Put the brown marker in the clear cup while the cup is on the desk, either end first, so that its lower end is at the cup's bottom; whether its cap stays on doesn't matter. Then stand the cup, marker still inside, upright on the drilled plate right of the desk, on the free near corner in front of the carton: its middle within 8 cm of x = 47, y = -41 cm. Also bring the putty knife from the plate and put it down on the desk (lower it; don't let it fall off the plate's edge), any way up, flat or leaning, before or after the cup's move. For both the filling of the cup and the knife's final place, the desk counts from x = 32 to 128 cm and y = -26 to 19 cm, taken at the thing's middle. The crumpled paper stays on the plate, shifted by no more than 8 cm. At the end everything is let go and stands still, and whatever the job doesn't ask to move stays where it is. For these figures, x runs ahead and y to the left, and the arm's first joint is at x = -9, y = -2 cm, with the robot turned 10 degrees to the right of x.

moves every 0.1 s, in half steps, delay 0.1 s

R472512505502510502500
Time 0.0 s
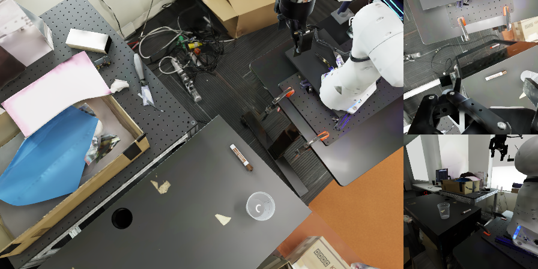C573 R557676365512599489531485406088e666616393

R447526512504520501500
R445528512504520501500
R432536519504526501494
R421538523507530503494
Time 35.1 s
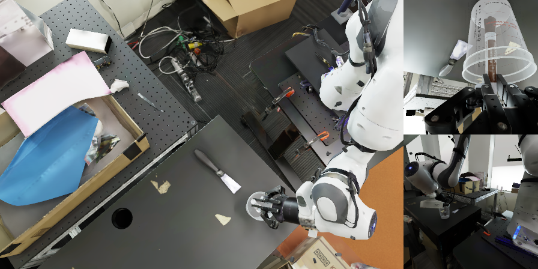C573 R543754269432571520472501404016e600619334

R502494502500500500520
R504482501492504487520
R508470499485508474511
R513462502477512462500
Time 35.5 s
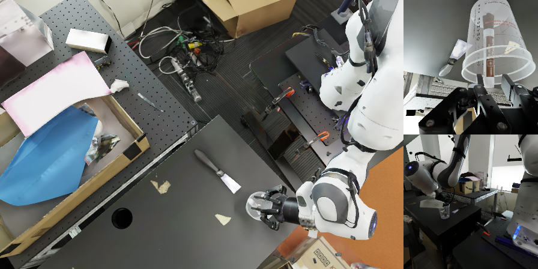C573 R543753268435573520470499405036e600618336

R513454506473512454500
R519456515473512452500
R528462521473510452500
R538474527471510455500
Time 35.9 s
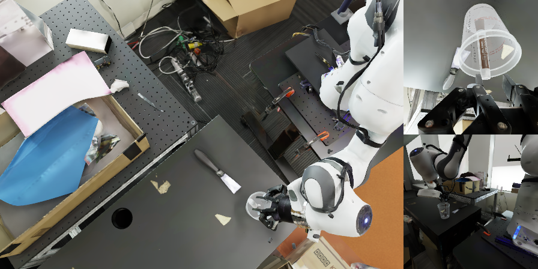C573 R544747268454588514462494408035e603614344

R543484533471510455500
R543492535472510458500
R537496532475508464500
R530496527478506470500
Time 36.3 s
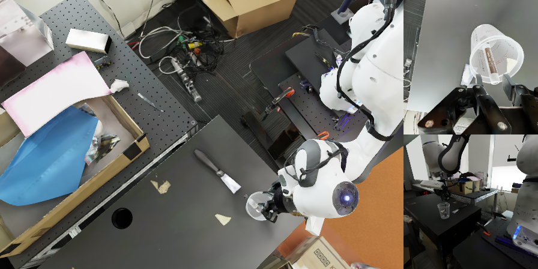C573 R549746272475597504454492411035e608610350

R520496519484504481500
R517496515485504485500
R517496513485504485500
R517498513485504483500
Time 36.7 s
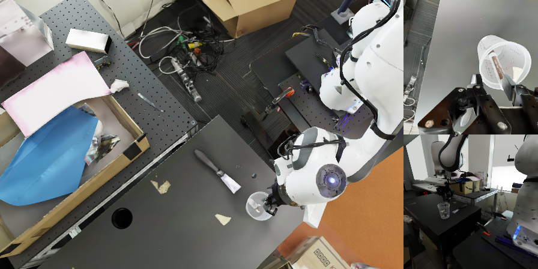C573 R553746274486599499451492413035e610609352

R513496516484504481500
R507496515485504486500
R502494510488502492500
R497494507491502498500
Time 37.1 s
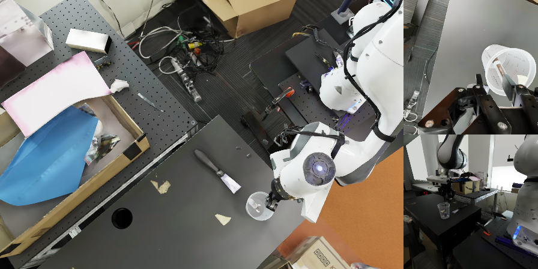C573 R555746276495600494449492415035e611608353

R497494505494502499500
R496494503
R496496503
R494496503
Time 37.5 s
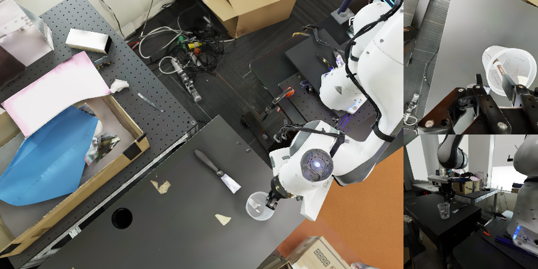C573 R555746276495600492448491415035e612608354

R496498503
hold
hold
hold
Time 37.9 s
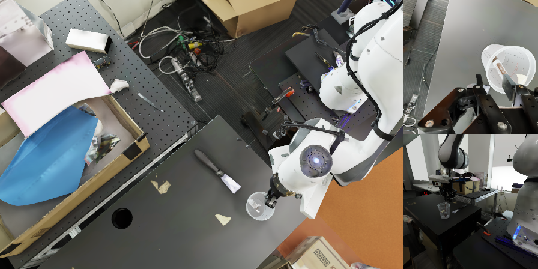C573 R554746276495599491448490415035e612608354

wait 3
R496524499
R492550500
R491568498
R491582496
R494578489
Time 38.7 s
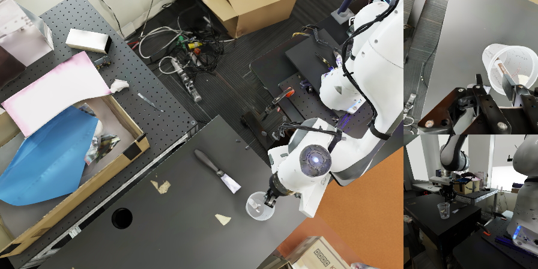C573 R554751277494599491449489415035e609609353

R497570484
R499550482
R496532480
R494518481
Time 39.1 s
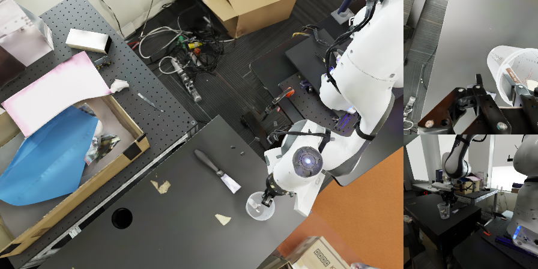C573 R554758278495599491449490415035e602611351

R493512483
R493512485502502502465
R495512487502502500465
R499512492502502500467
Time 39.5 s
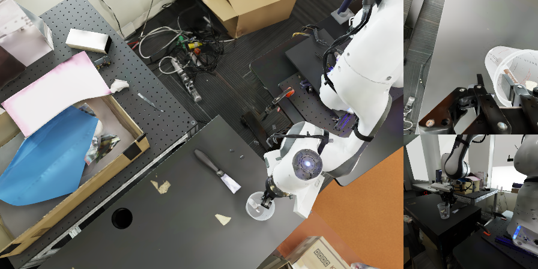C573 R553758276494599491448489415023e601612350

R497508496500500498478
R498504500500500500487
R498500502500500500495
R501500504
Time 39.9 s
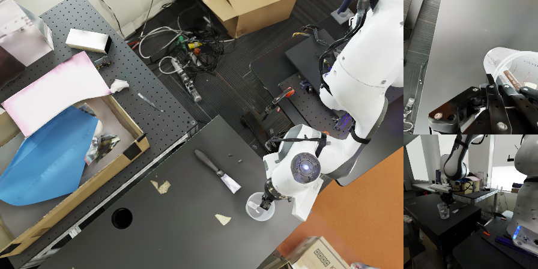C573 R553759275494599491448489415005e599613349

R501500504
R501500504
R501500504
R501500504
R503500504
R503478504
R503456504
R503410504
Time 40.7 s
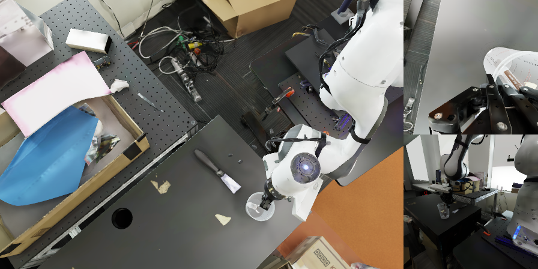C573 R553759275495599491447489416005e601612350

R501366506
R500378510
R502408512503496504496
R507450515
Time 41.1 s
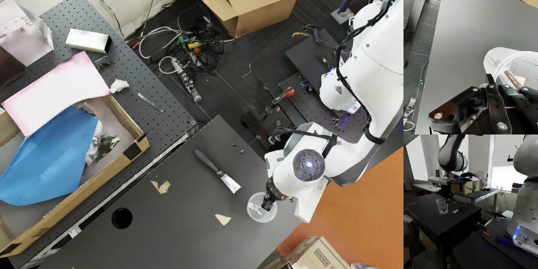C573 R552745273494599490447489416005e609609353

R509480517
R509492517
R507494515
R506490511
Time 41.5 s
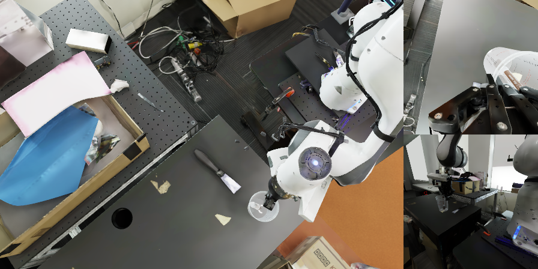C573 R553744275495599491448490415005e613608354

R503490507
R503490504
R502492502
hold
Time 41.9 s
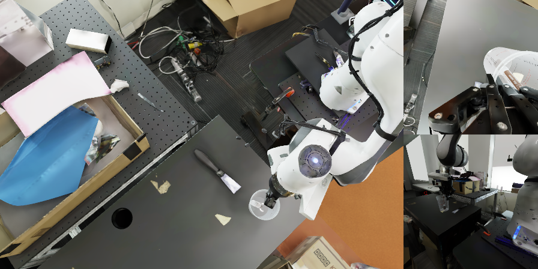C573 R553742275495599491448490415005e614607355

hold
hold
R498504498
R498504498
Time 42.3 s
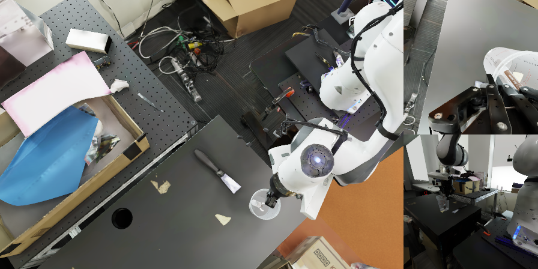C573 R553742276495599491448490415005e616607355

R498504498
R498504498
R500504498
R500504498
R500504498
R493474503
R483446509
R458422534
R431402558
R420420570
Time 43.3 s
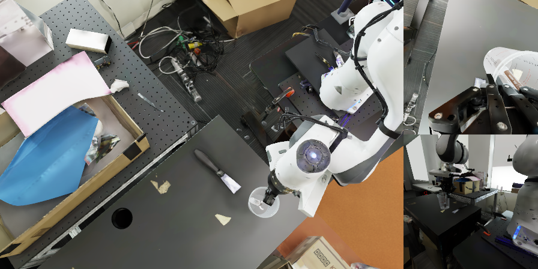C573 R549736279496600491448490415005e618606357

R418446574
R426472571
R450488546
R449492544
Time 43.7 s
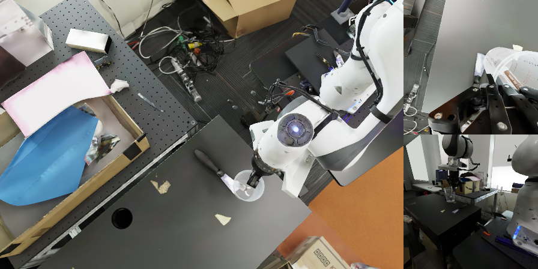C573 R537730291494599491448490415005e621605360

R445492543
R434494549
R444496537
R440498540
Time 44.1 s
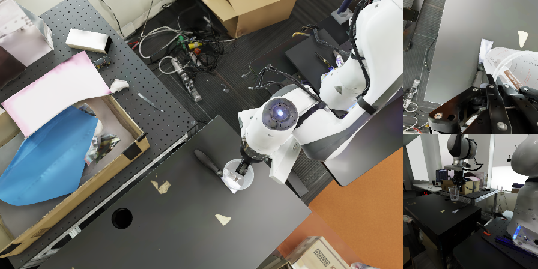C573 R530729299494599491448489415005e620605361

R436500540
R428500548
R440500538
R436502540
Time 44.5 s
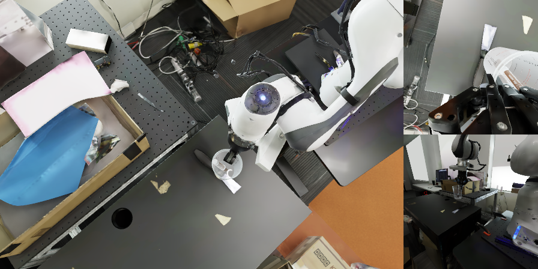C573 R522729306494599491448489416005e616606362

R433502543
R424500551
R436500540
R433502543
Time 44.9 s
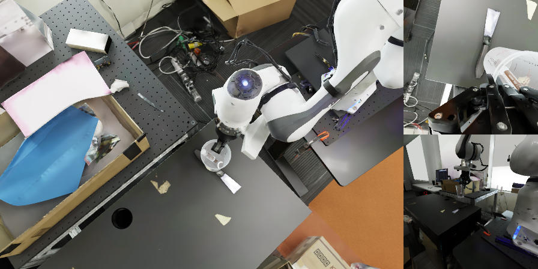C573 R513729314494599490447489416005e612606363

R429502546
R423502553
R435502543
R432504547
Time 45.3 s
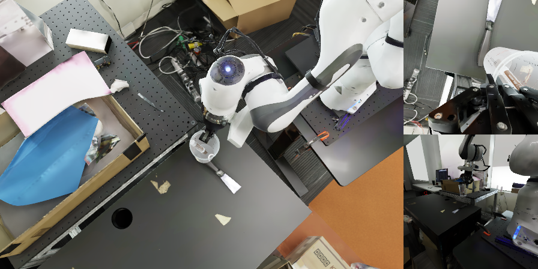C573 R505729321494599489447488416005e607608364

R428504550
R419504558
R434504547
R430504550
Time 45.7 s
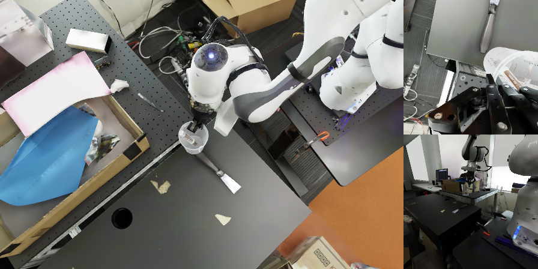C573 R497729329494599489447488416005e602609365

R428504550
R419504558
R432504547
R430508552
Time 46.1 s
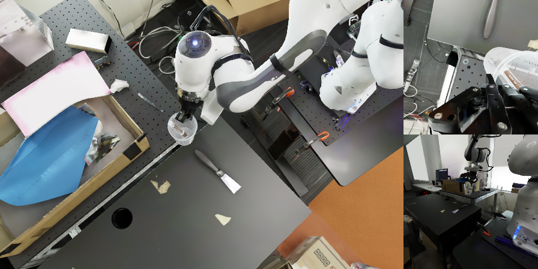C573 R488729336494599489447488416005e597611366

R428512552
R426512553
R432512547
R442522539
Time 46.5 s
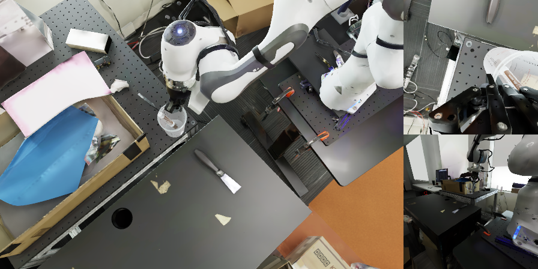C573 R480730343494599489447488416005e591614368

R455530529
R463534521
R468532516
R470526514
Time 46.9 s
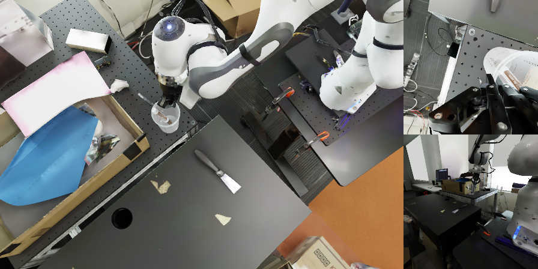C573 R477734347495599489447488416005e587617369

R470522514
R470520516505498503496
R470520516505498503496
R470520516505498503496
